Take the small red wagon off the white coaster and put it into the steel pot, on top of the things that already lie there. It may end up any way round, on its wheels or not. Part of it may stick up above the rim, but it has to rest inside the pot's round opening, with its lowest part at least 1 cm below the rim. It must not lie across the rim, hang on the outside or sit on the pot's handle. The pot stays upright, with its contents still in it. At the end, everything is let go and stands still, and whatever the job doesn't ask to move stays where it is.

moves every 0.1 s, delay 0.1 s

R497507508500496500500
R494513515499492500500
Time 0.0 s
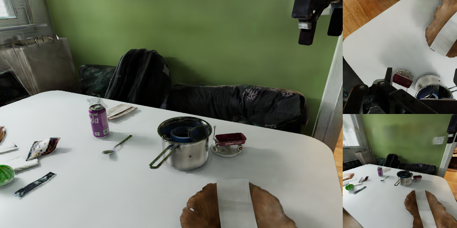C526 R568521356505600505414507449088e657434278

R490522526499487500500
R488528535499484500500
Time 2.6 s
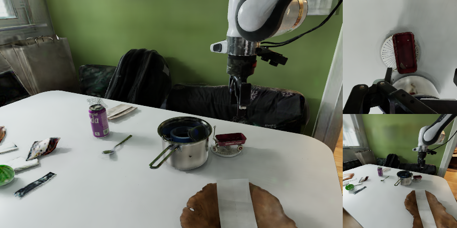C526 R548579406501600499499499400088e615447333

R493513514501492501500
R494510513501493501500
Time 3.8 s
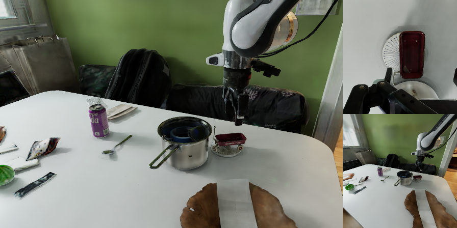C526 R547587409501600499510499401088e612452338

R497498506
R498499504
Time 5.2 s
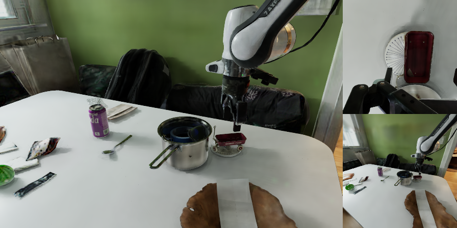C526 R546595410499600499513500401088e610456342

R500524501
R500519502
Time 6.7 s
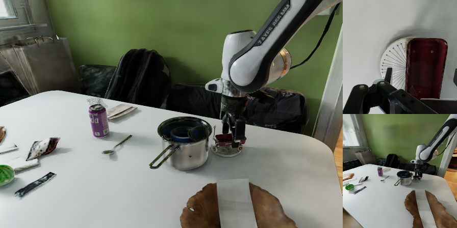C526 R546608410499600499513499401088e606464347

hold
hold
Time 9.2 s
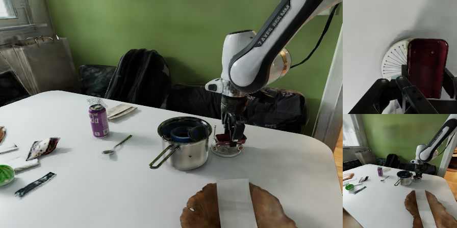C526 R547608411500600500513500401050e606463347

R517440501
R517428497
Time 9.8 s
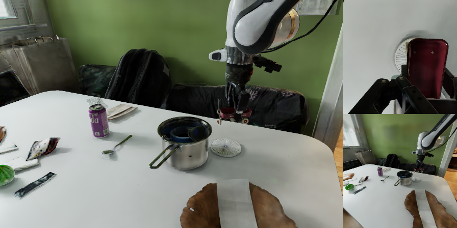C526 R549583415501600502512502401050e614452339

R464472482
R457485484
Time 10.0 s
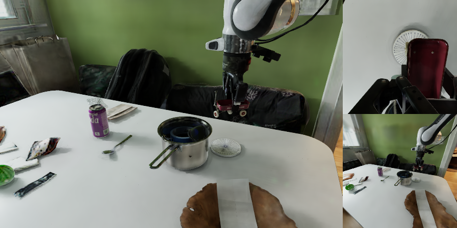C526 R545576413500600502513502401050e614449336

R454491486
R453496489
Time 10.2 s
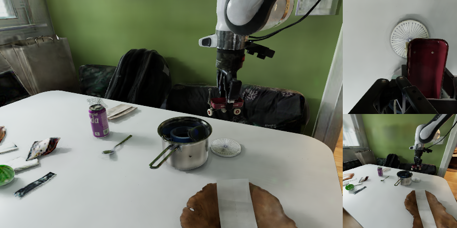C526 R539574410500600502514502401050e613450336

R451501492
R451505493
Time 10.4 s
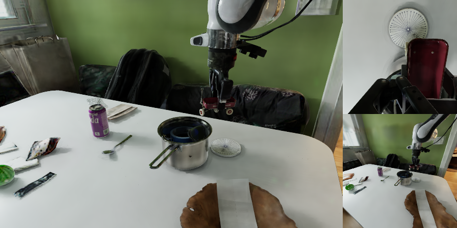C526 R533573408499600501514501401050e611451336

R453506495
R466505497
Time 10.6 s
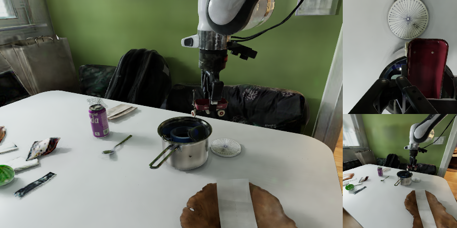C526 R526574407499600501514501401050e608454337

R471506498
R475505498
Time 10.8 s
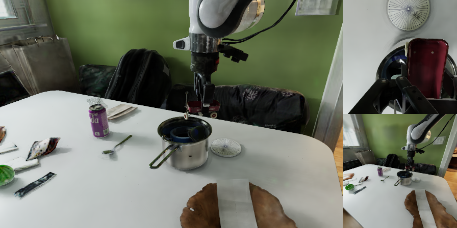C526 R521575407499600501514501401050e605456338

R475505497
R476504496
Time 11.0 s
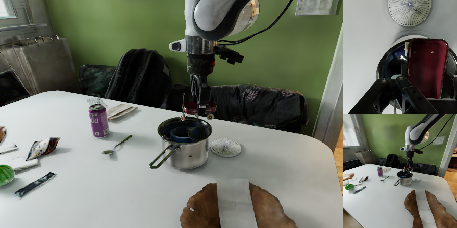C526 R519576407499600501513501401050e604458339

R480503496
R483503496
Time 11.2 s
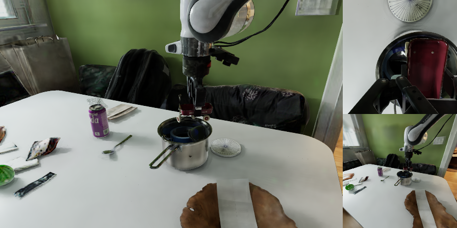C526 R516577406499600501513501401050e602460339

R485503496
R486503496
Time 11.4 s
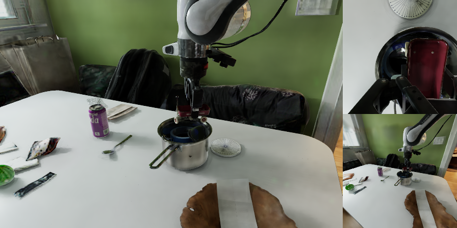C526 R514578406499600501513501401050e601461340

R486503496
R486503496
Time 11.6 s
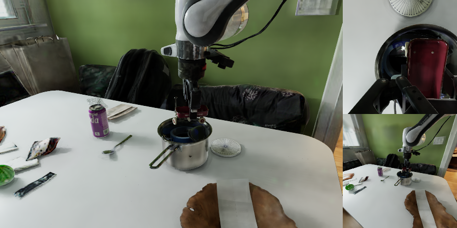C526 R513579406499600501513501401050e600462340

R488501496
R491499496
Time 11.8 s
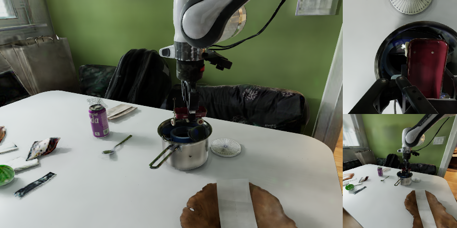C526 R512580406499600501513501401050e599463340

R493498497
R494497497
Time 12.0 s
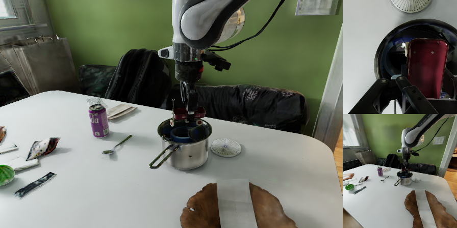C526 R511580406499600501513501401050e599463340

R495497496
R495497496
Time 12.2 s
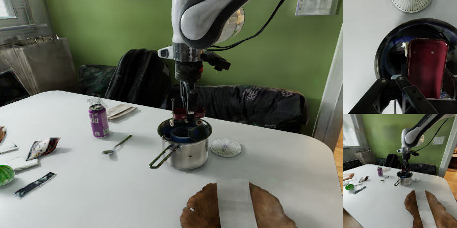C526 R511580406499600501513501401050e599463340

R495498496
R496499498
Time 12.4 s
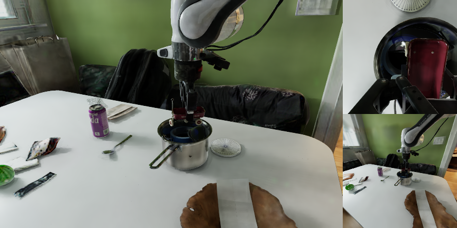C526 R511580406500600500514501401050e599464340

R498500499
hold
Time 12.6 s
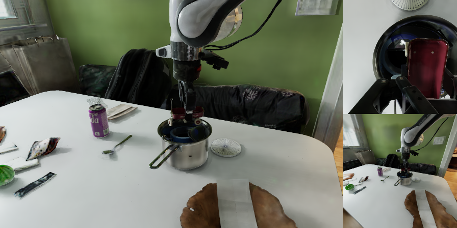C526 R510579405500600500514500401050e598464340

hold
hold
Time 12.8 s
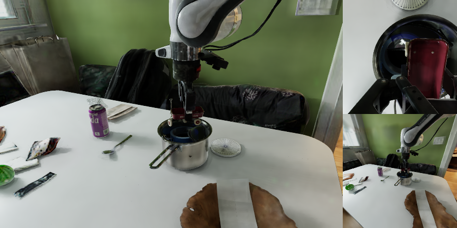C526 R510580405500600500514500401050e598464341

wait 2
R500502499
R500505498
R500507498
R499509498
R498510498
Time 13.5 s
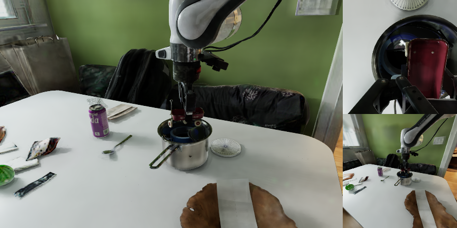C526 R510581405500600500514500401050e598465341

R498509498
R497509499
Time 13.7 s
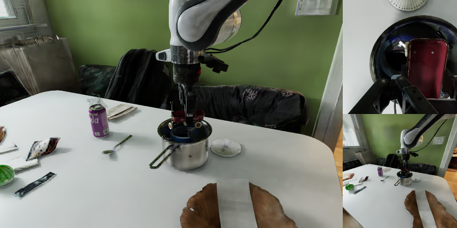C526 R510582404501600499514499401050e598465341

R496510500
R496509501
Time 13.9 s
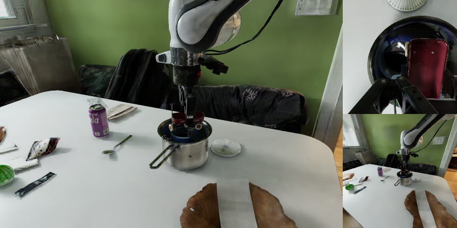C526 R511583404501600499514498401050e597466341

R496510502
R496510502
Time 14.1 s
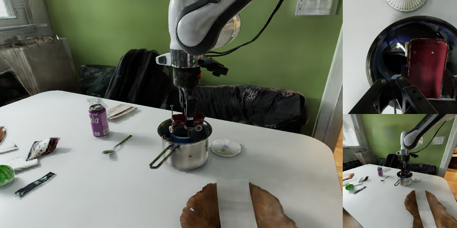C526 R511584404501600498514498401050e597466341

R496510502
R496510503
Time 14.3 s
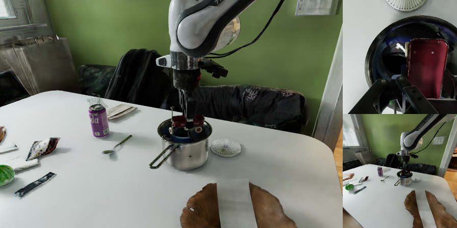C526 R510586404501600498514498401050e597467342

R496510503
R496510503
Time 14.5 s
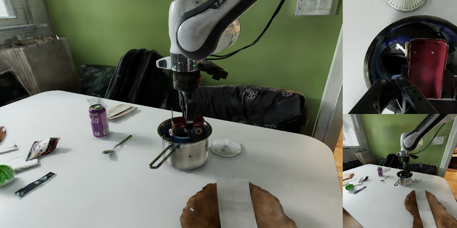C526 R510587403501600498514498401050e597467342

R496510503
R496510503
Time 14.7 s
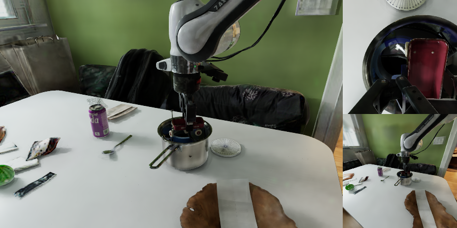C526 R510588403501600498514498401050e596468342

R496510503
R496510504
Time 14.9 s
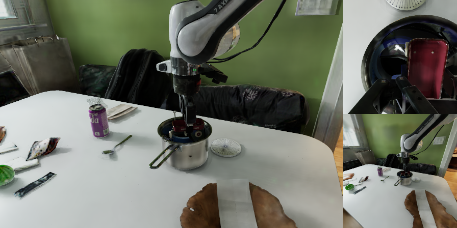C526 R510589403501600498514498401050e596468342

R496513504
R496515504
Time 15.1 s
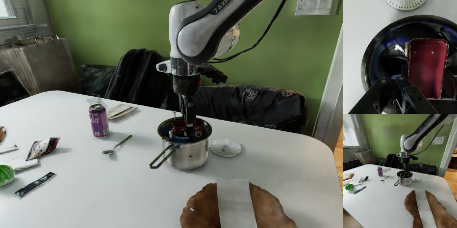C526 R510589403501600498514498401050e596468342

R500500500500500500490
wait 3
R500501500500500500538
R500501500500500500538
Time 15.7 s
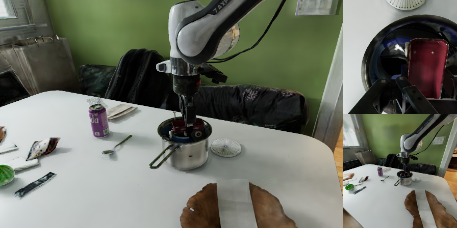C526 R510589403501600498514498401050e596468342

R500501500500500500538
R500501500500500500531
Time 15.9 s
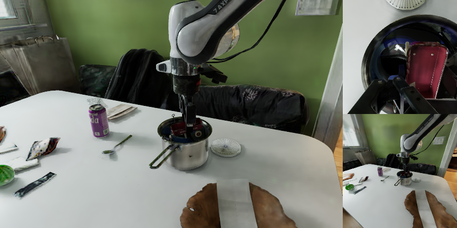C526 R510589403501600498514498401061e596468342

R500501500500500500523
R500500500500500500514
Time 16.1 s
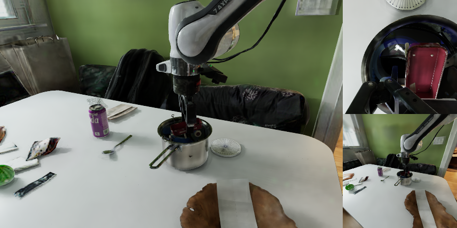C526 R510589403501600498514498401078e596468342

R500500500500500500505
hold
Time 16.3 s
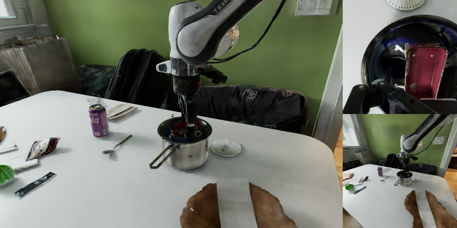C526 R510590403501600498514498401088e596468343

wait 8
R500496500
R500492500
R500480500
